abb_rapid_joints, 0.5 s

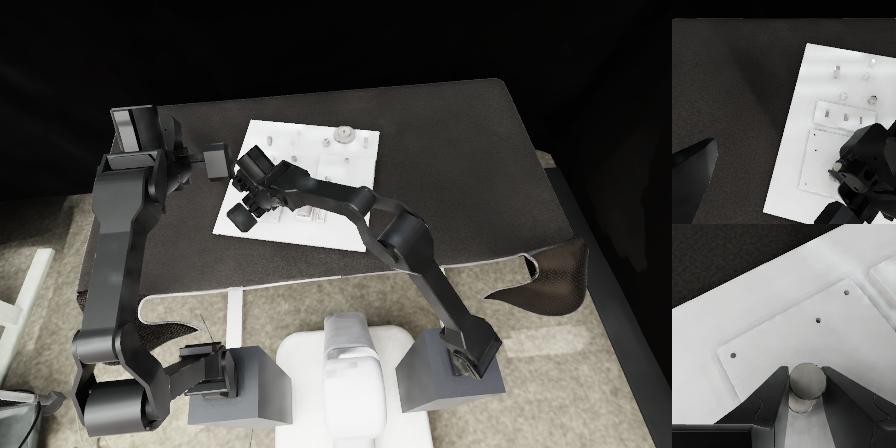R joints 46 134 103 -21 -1 1, 409 180 51, 42 46 -78, 72 -69 -2, 13. L joints 0 71 74 -44 0 0, 357 254 286, 75 1 -66, 1 -100 0, 86. Camera -116 7 841, 49 -2 -87, -9 -100 -2
T_ROB_R: MoveAbsJ [45.9,134.0,103.1,-20.6,-0.7,0.9], vmax, fine, tool0;
T_ROB_R: g_MoveTo 12.9;
T_ROB_L: MoveAbsJ [0.4,71.3,73.8,-43.7,0.0,0.1], vmax, fine, tool0;
T_ROB_L: g_MoveTo 86.0;

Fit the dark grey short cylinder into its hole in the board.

T_ROB_R: MoveAbsJ [45.9,130.5,91.8,-6.2,-0.8,0.7], vmax, fine, tool0;
T_ROB_R: g_MoveTo 0.0;
